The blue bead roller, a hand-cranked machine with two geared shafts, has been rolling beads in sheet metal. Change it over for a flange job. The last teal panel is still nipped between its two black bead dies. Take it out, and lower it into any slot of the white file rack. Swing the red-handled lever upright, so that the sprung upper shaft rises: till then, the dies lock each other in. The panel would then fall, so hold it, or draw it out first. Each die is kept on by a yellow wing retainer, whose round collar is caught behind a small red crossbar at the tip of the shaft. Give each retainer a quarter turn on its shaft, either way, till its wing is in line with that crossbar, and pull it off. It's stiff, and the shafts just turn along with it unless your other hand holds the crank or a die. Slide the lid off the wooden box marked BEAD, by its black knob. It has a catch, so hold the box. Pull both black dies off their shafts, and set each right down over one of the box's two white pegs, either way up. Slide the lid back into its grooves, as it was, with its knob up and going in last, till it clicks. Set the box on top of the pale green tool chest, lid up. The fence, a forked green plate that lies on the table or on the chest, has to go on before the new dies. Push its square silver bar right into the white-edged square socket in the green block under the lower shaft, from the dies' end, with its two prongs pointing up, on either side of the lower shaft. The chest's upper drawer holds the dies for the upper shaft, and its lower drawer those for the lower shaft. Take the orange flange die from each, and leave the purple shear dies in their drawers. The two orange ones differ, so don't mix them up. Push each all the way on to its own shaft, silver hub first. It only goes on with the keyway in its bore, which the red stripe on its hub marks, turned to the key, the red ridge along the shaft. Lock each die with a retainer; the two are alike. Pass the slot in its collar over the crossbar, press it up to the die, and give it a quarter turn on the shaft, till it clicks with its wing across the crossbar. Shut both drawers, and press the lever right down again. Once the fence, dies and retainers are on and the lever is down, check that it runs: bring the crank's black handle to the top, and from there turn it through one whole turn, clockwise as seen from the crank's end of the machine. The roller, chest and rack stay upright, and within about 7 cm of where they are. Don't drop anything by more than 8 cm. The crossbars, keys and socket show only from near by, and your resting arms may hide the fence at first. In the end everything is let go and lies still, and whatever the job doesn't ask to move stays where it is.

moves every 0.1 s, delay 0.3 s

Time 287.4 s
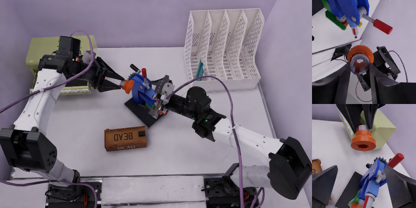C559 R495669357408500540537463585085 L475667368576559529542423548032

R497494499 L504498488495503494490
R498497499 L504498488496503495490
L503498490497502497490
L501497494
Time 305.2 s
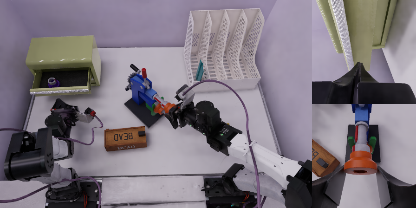C559 R520694356434533568572500570053 L405709375490516598503599484000

hold
hold
hold
R499501500
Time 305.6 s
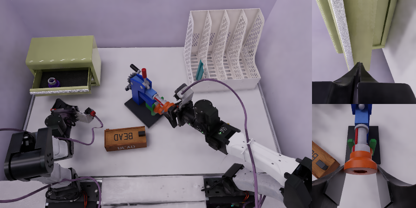C559 R519694357434532568572500570053 L405709375490516598503599484000

R498501502
R497501504
R496501507
R495501508
R494501508
R494501506
R494502506
R494502507
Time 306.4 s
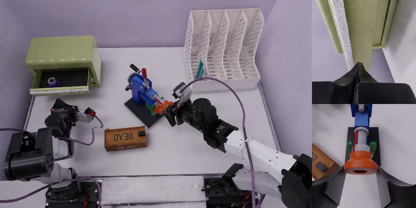C559 R517694358434533568572500570053 L405709375490516598503599484000

R495502507
R495502507
R495503507
R495503507
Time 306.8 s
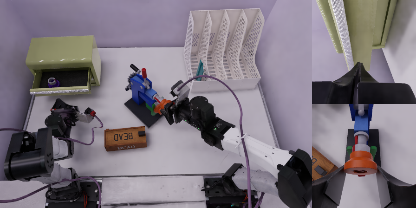C559 R515694360434532568572500570053 L405709375490516598503599484000

R500500500500500500490
R500500500
hold
hold
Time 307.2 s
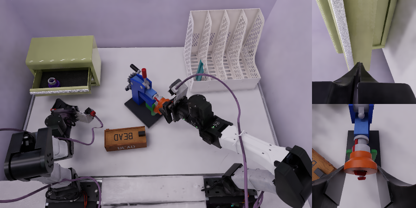C559 R514694361434533568571500570053 L405709375490516598503599484000

R500500500
R498501502
R496501504
R494501506
R492501508
R491501509
R492501508
R494501507
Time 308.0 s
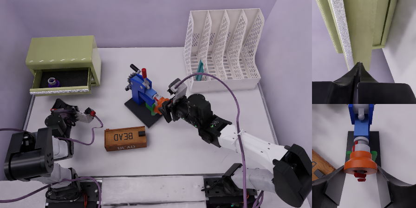C559 R513694362434533567571500570053 L405709375490516598503599484000

R500500500
hold
hold
hold
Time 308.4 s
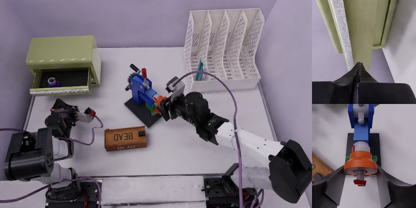C559 R512694364434533567571500570053 L405709375490516598503599484000

R500500500500500500514 L499500506
R500500500500500500512 L498500512
R500500500500500500522 L497500520
R501503499499500499512 L496499527
R506504494499500499509 L495496531
R511504489 L495495531
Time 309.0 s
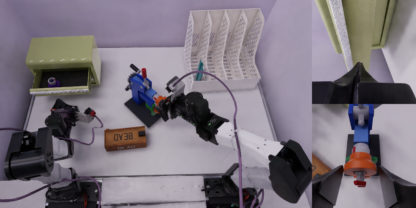C559 R512694364433531568571500570066 L405710375490517598503599483000

R521504479 L495495533
R529507470498501497500 L495496536
R532514467496501495500 L495497540
R530519469495501494500 L494497544
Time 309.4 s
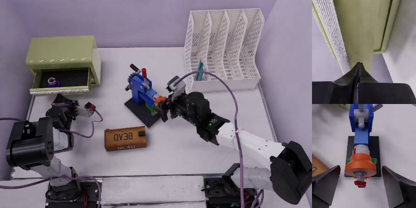C559 R512691363433529568571500570076 L404710383490517598503598483000

R522527479493501493500 L494497545
R515532487492501492500 L494498545
R510533493492501491500 L495499540
R507531495492500492500 L495501536
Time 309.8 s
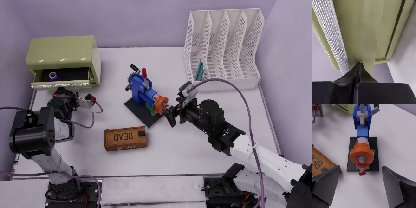C559 R519686356432523570572500570076 L402710394491516598502599484000

R507529495493500493500 L496502530
R506525496494500494500 L496502526
R503516497496500495500 L498503520
R501507499 L498503515
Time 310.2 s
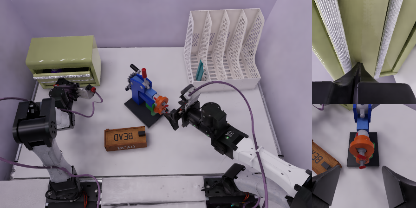C559 R521688354433526569572500570076 L401709405490515598502599485000

L498503511
R500496501 L499503508
R500495501 L499503507
R499495501 L499503507
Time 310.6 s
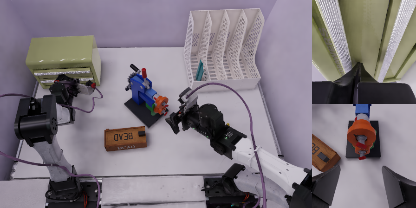C559 R522695352435534568572500570076 L401709409490515598502599485000

R499495501 L499503507
R500495501 L499503506
R500495501 L499503503
R499495501 L499503501
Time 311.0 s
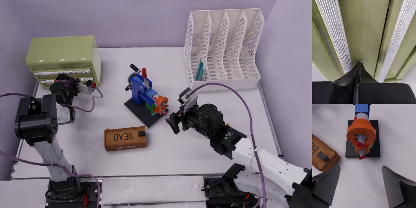C559 R523695352435534568572500569076 L400709410490515598502599485000

R499495501 L500503500
R499495501
R499496501
R499495500
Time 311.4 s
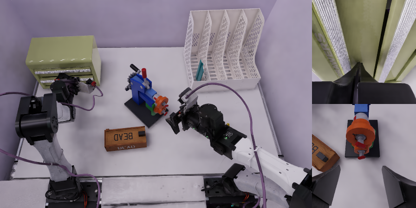C559 R523695353435534568572499569076 L400710411490516598502599484000

R499496501
R499496501
R499497500
hold
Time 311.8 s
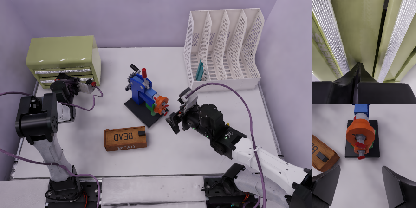C559 R523695353435534568572499569076 L400710411490516598502599484000

hold
L501499489
L502499479
L512497470498500494515
L521490465497500489515
L538476471496498477539
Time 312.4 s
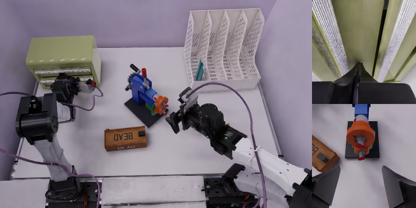C559 R523694353435533568572499569076 L400711410490517598503599483000

L550475476493497468527
L556486478487494460528
L555499478481493455511
L544505483478487454508
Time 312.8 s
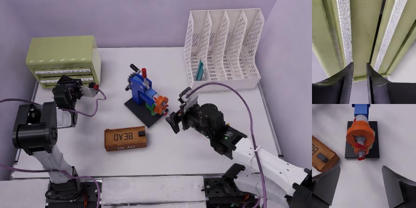C559 R523694353435533568572499569076 L409706403493520598514597481031

L536506485477483454500
L528509487475479456500
L524510488475477457500
L521509489475475458500
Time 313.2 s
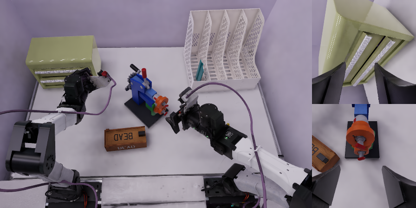C559 R523694353435533568572499569076 L428699400501531595551582473050

L522512490474475458500
L523516489473476458500
L525516488473476458500
L527512488474477458500
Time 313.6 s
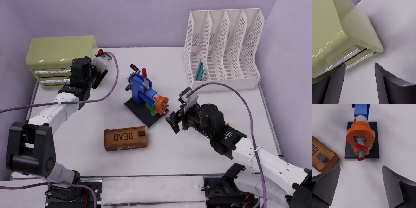C559 R523694353435533568572499569076 L437694402501546589584548474050

L531509489474478458500
L534506489475478457500
L535504489475478457500
L544499491475475459500
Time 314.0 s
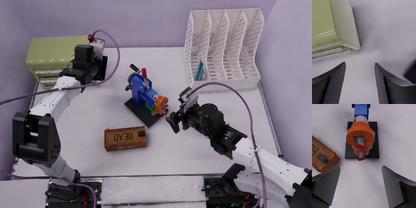C559 R523694353435533568572499569076 L444694403503563578599508490050

L553494494474473462500
L562488498474470465500
L570486497473469467500
L560496497474472473500
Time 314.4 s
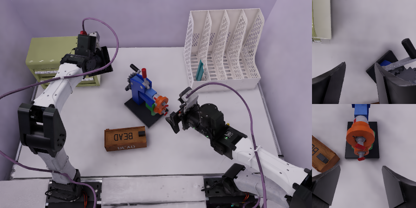C559 R523694353435533568572499569076 L454692405513573567594470515050

L547506498476474478500
L526520498480482487500
L512527498485488493500
L502521497490494497500
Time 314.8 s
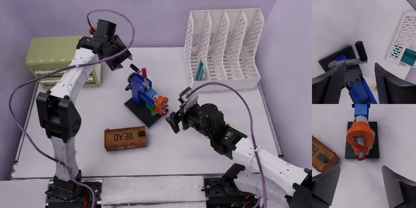C559 R523694353435533568572499569076 L476686410521578559574448543050

L499512495494497498500
L498506495496499499500
L498505494496500500500
L498505494497501500500
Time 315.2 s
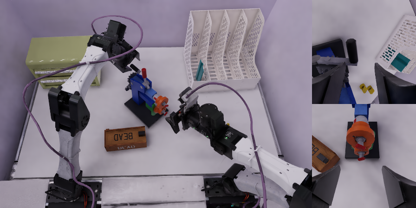C559 R523694353435533568572499569076 L481691411521583552563448558050

L497505494497501500500
L498505495497501500500
L497505495
L497505496
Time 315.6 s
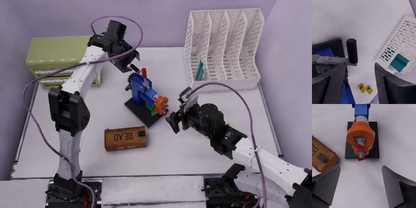C559 R523694353435533568572499569076 L481691411521583551562448559050

L497504497
L497502499
L497500500
L498499501
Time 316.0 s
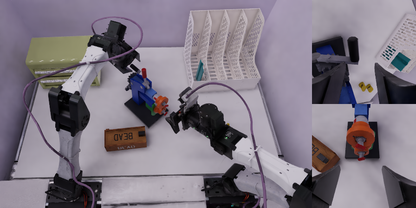C559 R523694353435533568572499569076 L482692410522584549562449560050

hold
hold
hold
L500504503
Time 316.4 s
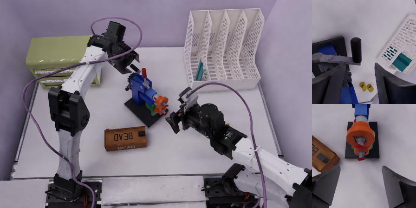C559 R523694353435533568572499569076 L481693410521585549562450561050

L499509506
L498515510
L498519515501500500500
L499520517
L500522517
L501517513
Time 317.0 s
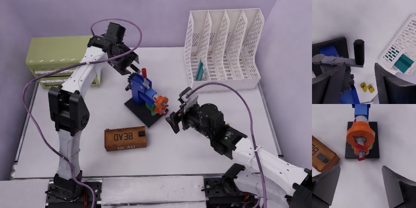C559 R523694353435533568572499569076 L480695410521585548561451562050

L502510510
L502505508
L503503506
L503504506
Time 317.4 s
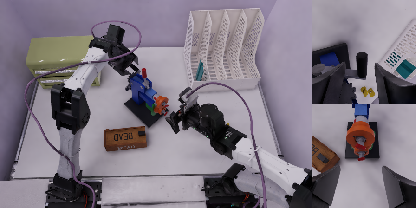C559 R523694353435533568572499569076 L479700413520586547561451562050

L502504506
L502504505
L502503503
L501500502
